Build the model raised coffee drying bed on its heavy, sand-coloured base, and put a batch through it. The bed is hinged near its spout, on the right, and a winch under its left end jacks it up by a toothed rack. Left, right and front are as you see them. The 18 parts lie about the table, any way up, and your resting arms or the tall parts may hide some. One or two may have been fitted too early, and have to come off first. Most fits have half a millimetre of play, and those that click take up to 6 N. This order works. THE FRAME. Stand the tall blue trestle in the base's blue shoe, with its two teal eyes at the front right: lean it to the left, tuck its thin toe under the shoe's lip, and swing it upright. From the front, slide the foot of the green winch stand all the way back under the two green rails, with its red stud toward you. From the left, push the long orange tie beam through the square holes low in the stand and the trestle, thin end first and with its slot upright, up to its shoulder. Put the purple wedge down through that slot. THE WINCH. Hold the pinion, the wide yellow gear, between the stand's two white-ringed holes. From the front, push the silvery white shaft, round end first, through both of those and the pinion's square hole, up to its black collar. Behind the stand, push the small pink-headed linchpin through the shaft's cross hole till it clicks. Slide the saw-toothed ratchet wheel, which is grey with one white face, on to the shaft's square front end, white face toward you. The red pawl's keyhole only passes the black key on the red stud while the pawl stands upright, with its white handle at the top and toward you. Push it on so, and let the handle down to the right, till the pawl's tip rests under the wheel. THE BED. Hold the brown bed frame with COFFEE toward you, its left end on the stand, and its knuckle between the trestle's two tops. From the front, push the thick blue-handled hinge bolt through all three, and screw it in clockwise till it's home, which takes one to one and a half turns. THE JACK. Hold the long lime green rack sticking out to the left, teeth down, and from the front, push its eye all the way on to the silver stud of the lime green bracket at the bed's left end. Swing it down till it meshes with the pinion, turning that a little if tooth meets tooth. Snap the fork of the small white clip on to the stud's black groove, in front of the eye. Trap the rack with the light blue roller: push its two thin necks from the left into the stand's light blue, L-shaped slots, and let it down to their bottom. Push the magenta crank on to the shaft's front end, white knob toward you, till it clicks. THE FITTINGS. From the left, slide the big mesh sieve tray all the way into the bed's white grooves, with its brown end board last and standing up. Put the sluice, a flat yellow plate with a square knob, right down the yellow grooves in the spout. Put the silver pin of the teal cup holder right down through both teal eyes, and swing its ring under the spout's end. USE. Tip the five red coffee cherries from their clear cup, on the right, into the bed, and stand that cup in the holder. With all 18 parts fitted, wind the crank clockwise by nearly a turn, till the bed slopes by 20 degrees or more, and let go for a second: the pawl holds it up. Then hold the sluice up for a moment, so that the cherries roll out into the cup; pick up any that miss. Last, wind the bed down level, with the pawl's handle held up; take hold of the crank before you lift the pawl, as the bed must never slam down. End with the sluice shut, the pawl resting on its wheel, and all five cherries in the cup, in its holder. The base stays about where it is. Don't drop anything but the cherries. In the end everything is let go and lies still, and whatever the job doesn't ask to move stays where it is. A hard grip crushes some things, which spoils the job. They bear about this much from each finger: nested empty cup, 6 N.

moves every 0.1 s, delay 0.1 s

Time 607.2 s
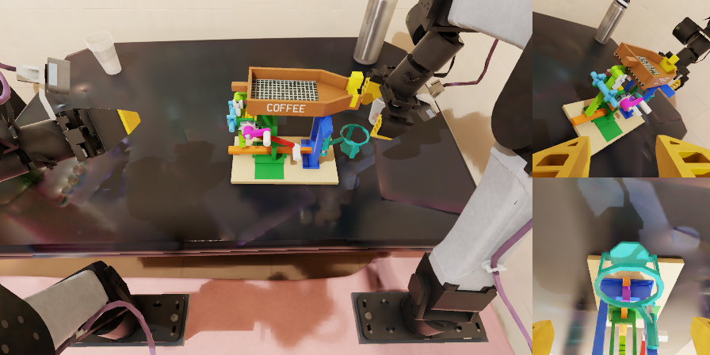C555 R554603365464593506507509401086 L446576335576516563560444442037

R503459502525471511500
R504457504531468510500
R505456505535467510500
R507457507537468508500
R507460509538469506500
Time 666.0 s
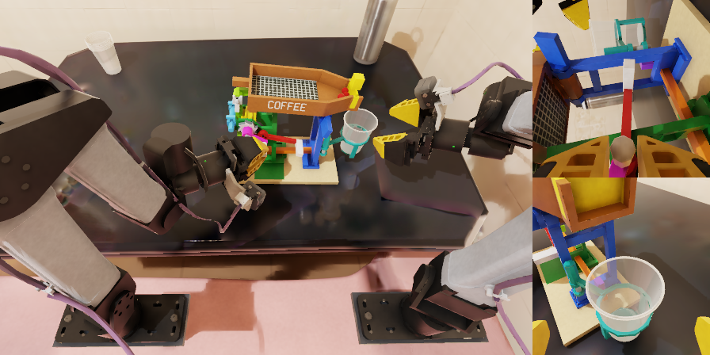C555 R556600356420530551554501584092 L497607344585517550481598499013

L497499500503502498490
L497499499503502498490
L498497499504502498490
L499496498504503499490
L498497498503503499490
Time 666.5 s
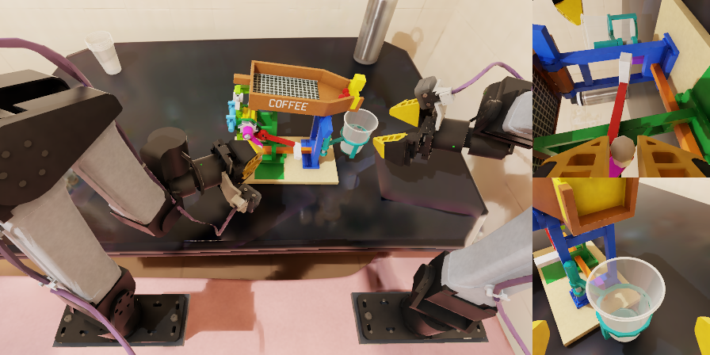C555 R556600356420530551554501584092 L495609344585517551481598498013

L497499498503503499490
L498499498503503499490
L498499498503503499490
L497499498502503499490
L496500498502503500490
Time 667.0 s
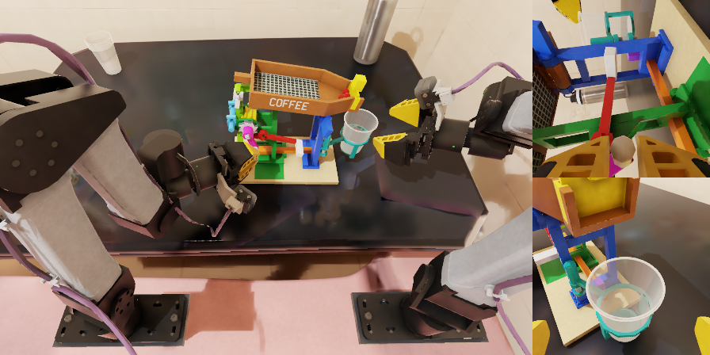C555 R556600356420530551554501584092 L493611344585516551482598499013

L497500497501503500490
L497500497501503500490
L496501497501503500490
L495501497500503500490
L497501497500503500490
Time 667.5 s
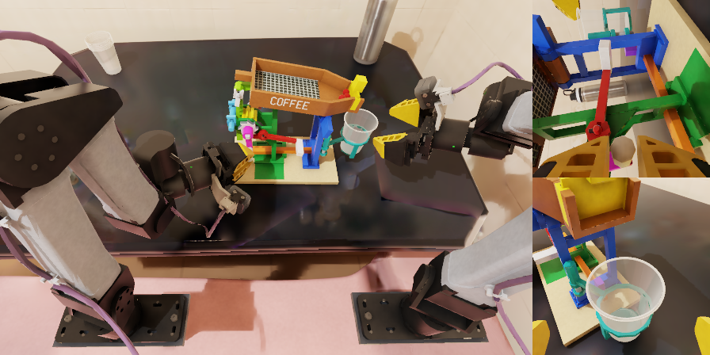C555 R556600356420530551554501584092 L490611344585516551481598499013

L497501497500503500490
L496502497499503500490
L494502496499503500490
L496502496499503501490
L496502496498502501490
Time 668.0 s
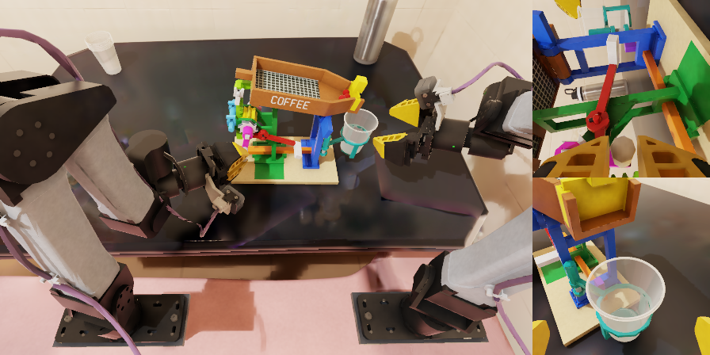C555 R556600356420530551554501584092 L487611344585516550482598500013

L495502496497502501490
L493501496496502501490
L492501496496502501490
L493500496496502501490
L493500496496501501490
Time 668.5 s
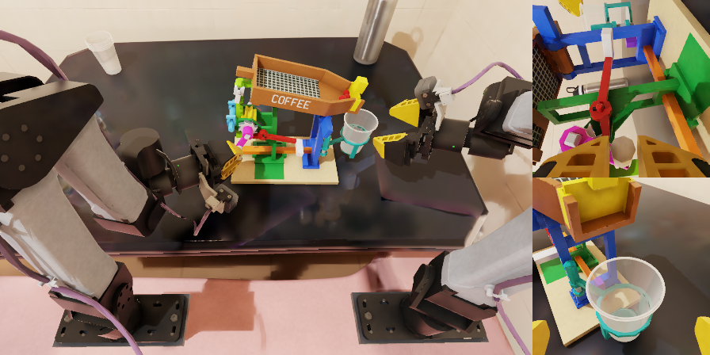C555 R556600356420530551554501584092 L485610344585515550482598501013

L494500497496501501490
L494499497496501501490
L495500497496501501490
L495499497496501501490
L495498497496501501490
